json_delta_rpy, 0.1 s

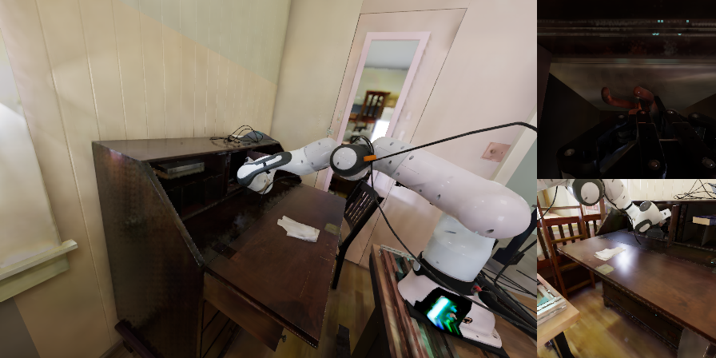R 906 -223 21, 80 -11 -59, 10 99 -4, 10. Camera 356 589 419, 32 -89 -33, -91 -39 16

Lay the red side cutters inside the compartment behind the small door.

{"arm": {"position": {"x": 1.4, "y": -0.3, "z": -1.1}, "grip": 0.00}}
